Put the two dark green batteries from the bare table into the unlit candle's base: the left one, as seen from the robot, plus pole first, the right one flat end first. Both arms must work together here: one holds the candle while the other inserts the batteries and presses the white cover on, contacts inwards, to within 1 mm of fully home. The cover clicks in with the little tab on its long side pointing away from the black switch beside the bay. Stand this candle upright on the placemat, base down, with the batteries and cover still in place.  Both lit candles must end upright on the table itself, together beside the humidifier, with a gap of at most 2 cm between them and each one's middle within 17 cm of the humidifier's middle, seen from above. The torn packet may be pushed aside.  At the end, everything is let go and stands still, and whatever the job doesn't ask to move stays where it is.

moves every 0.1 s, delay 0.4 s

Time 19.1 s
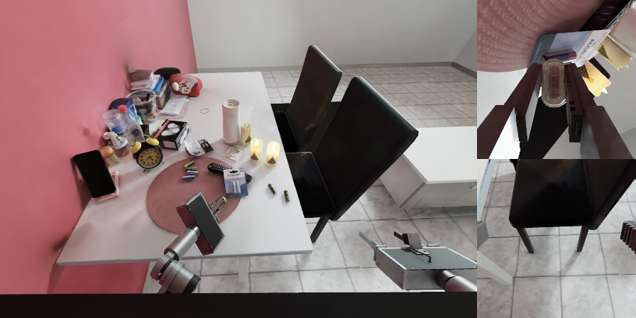C545 R598639317497562578600502503092e616619193 L485656357537542583447436556015e434632226 E500545

L501508500492495485500
L500508500498499497500
L500507500
L500506500e505497499
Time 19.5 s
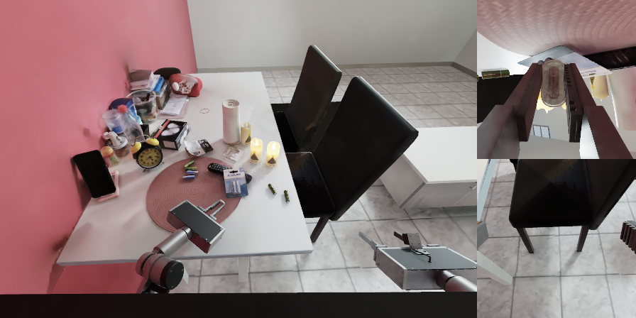C545 R598639317497562578600502503092e616619193 L485660355547541578417490555015e435631225 E500545

L500502501e507497499
hold
hold
hold
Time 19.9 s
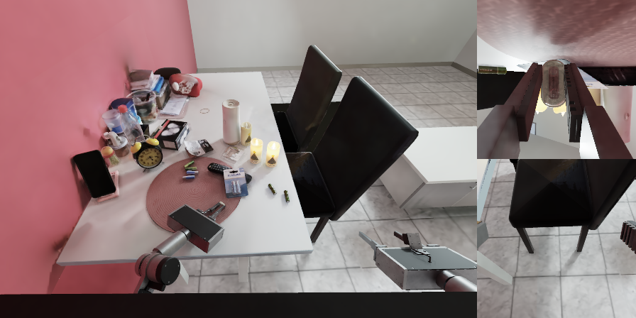C545 R598639317497562578600502503092e616619193 L484663356549541577416499553015e437630225 E500545

L500500500500500500540
L500500500500500500540
L500499500500500500540
L500499500500500500530
